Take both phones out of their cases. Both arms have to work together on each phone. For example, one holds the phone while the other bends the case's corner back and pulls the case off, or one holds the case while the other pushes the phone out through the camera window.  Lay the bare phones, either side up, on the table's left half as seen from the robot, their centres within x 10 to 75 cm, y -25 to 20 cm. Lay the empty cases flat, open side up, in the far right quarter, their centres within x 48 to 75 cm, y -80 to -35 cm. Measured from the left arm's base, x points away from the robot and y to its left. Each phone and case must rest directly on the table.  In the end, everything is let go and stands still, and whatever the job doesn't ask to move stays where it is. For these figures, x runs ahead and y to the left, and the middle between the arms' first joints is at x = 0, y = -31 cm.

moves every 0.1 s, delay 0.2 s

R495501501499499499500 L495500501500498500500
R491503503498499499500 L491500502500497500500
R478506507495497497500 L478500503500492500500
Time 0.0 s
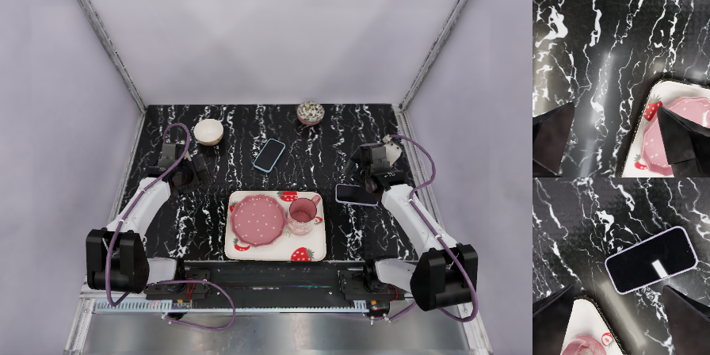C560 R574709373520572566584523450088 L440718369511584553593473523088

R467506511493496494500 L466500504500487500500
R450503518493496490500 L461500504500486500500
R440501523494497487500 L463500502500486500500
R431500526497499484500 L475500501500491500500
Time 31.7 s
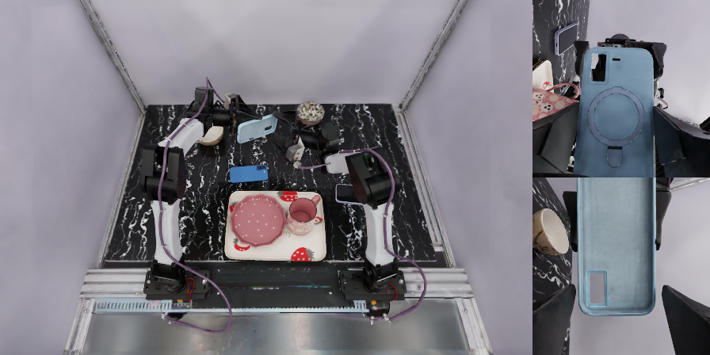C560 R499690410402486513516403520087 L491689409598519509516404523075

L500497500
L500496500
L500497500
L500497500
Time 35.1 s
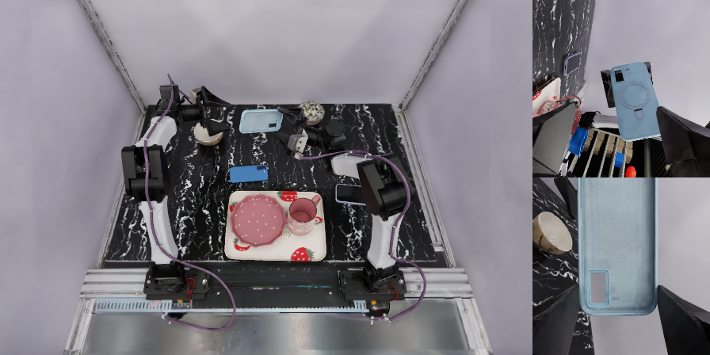C560 R504682410405488529525414544075 L463688421593519532511404525087

R535577511432539505490 L494503502
R537588509432541504490 L497503501
R537597505436544501490 L498503501
R538598502440545499490 L498503501
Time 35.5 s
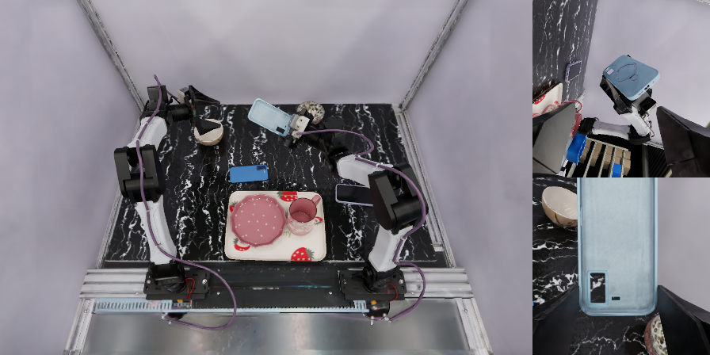C560 R511690413417505555544446571075 L457688422591519537510404525087

R534593502449543497490 L498503501
R531595500455541495490 L499503501
R528587496464534493490 L499503501
R523573494472527493490 L499503501
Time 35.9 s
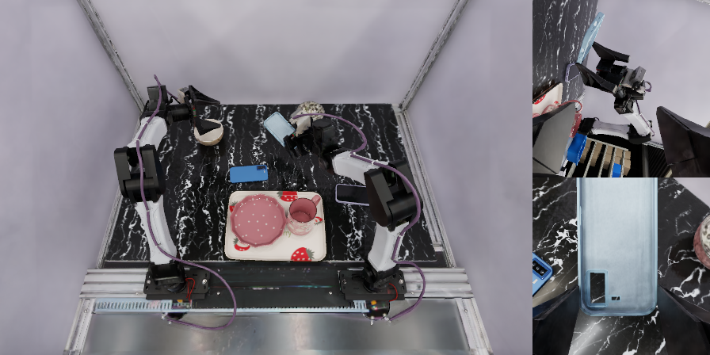C560 R521717414447546571576490564075 L457688422591519537510404525087

R516547495483518495490 L499503501
R510527499491512497490 L499503501
R505513501496507498490 L499503501
R501507503499504499490 L499503501
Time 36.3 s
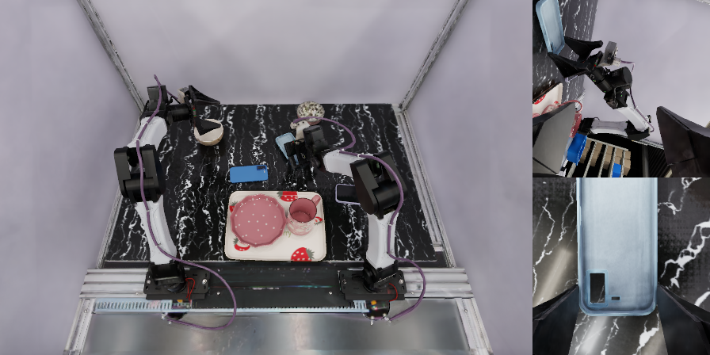C560 R527738412467569565589500545075 L457688422591519537510404525087

R500506503 L499503501
R499507502 L499503500
R500507502 L499502500
R499507502
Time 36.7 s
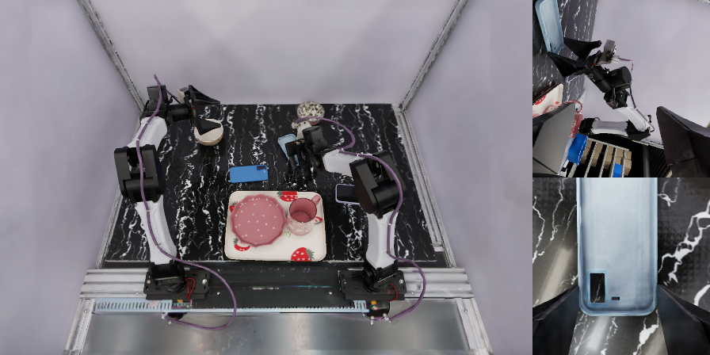C560 R528738412470570565591501542075 L457688422591519537510404525087

R499506502
R500504502
R500503501
R501502500
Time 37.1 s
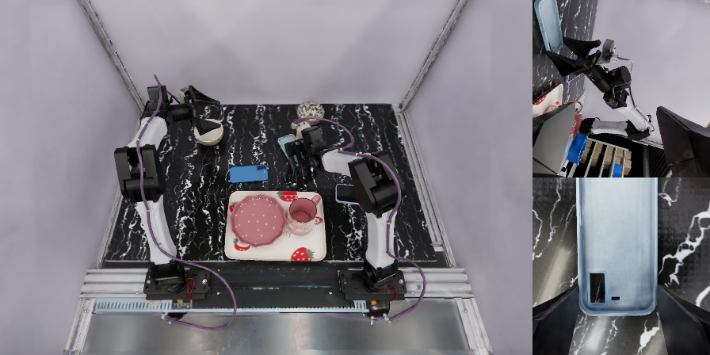C560 R528739412471570565591500541075 L457688422591519537510404525087

R501502500
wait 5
R500501499499499500514
R501501499499499500514
R500501499500499500513
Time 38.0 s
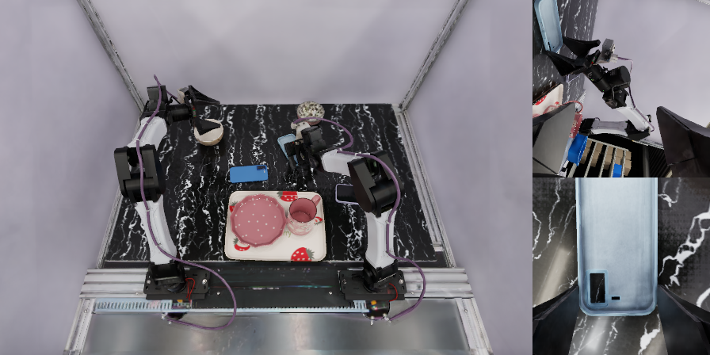C560 R527740413471570565591500541075 L456688423591519537510404525087

hold
R500498500
R500498500
R500498500
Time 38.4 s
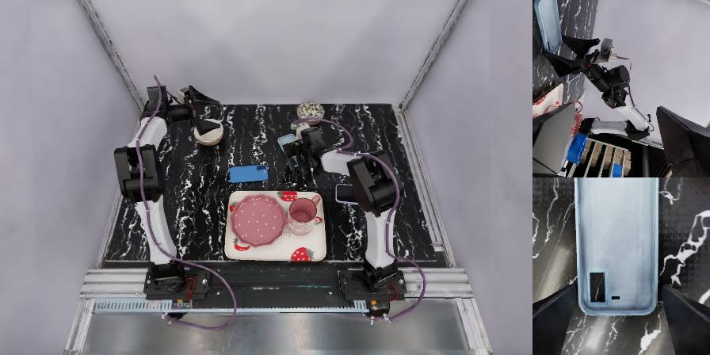C560 R528741413471570565591500541087 L456688422591519537510404525087

R500497500
R500497500
R501486499
R501475497
R504457492500499499500
R506440489500498498500
R515438484500492494500
R522446480500487489500
R541469468495477481500
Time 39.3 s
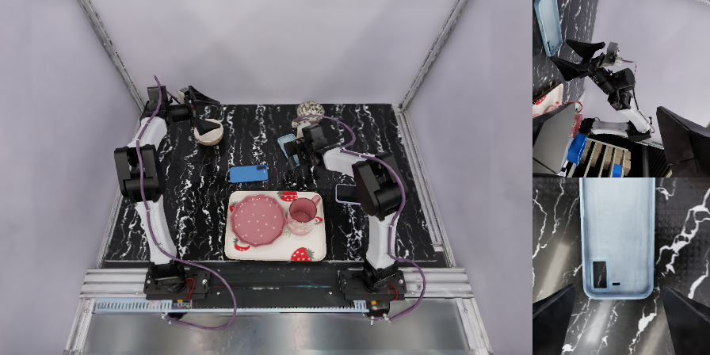C560 R529733410471572564591499542087 L456688422591519537510404525087

R557488459490470474500
R576498450486461471500
R587501441483454471500
R591503434480450477500
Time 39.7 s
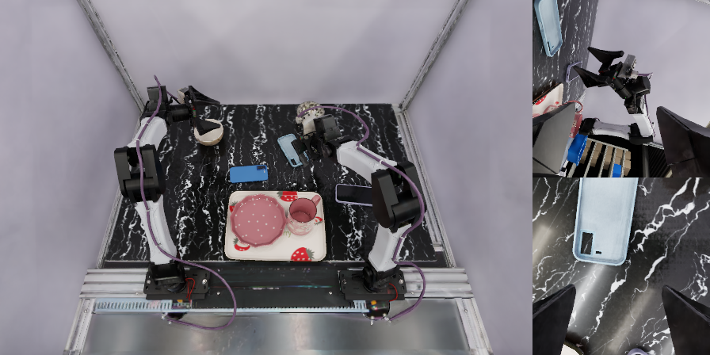C560 R539722405471576558580486558087 L456688422591519537510404525087

R590505429478448483500
R581507427478451494500
R571504429480455503500
R552499439485463510500
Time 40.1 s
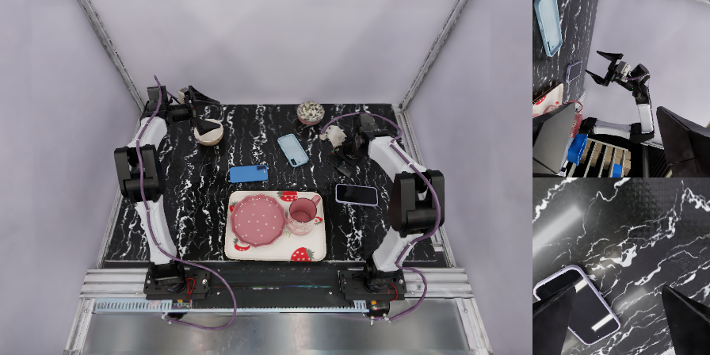C560 R570723392474590534549482585087 L456688422591519537510404525087

R537499447488469514500
R515507459490476515500
R502513467491482514500
R491512476493488512500
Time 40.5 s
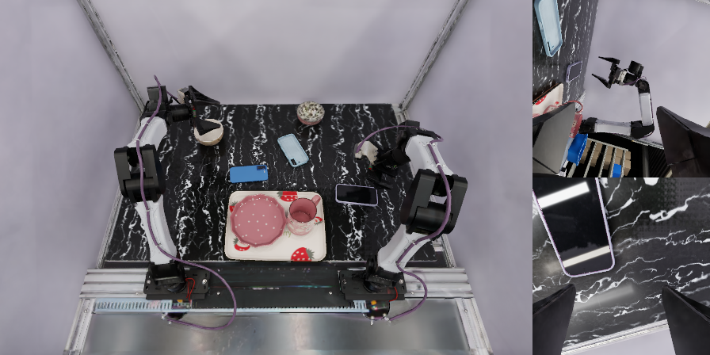C560 R594723379466592516524492597087 L456688422591519537510404525087

R488509482494492510500
R487507483493496509500
R488507482492498508500
R489506481492500508500
